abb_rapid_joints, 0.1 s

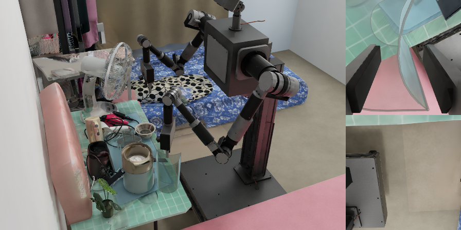R joints 112 -66 -84 -115 30 137 10, 324 -428 166, 0 2 -100, -4 -100 -2, 82. L joints -112 -96 129 -114 -13 134 -18, 427 228 194, 1 0 -100, -49 -87 0, 30. Camera 881 1532 1353, -28 -78 -56, -94 34 0
T_ROB_R: MoveAbsJ [112.0,-66.3,-83.8,-114.9,30.5,136.9,9.5], vmax, fine, tool0;
T_ROB_R: g_MoveTo 81.9;
T_ROB_L: MoveAbsJ [-111.9,-95.6,129.3,-114.5,-13.0,134.0,-18.4], vmax, fine, tool0;
T_ROB_L: g_MoveTo 30.3;

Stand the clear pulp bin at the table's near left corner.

T_ROB_L: MoveAbsJ [-110.0,-93.9,130.5,-113.7,-12.7,130.8,-18.3], vmax, fine, tool0;
T_ROB_L: g_MoveTo 30.4;
